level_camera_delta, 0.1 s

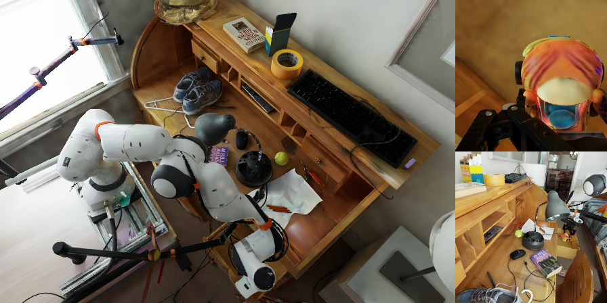R 109 1349 203, -1 98 20, 99 3 -11, 75. Camera 1446, 0 86 50, 100 0 0

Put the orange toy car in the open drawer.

R506518504502500497460
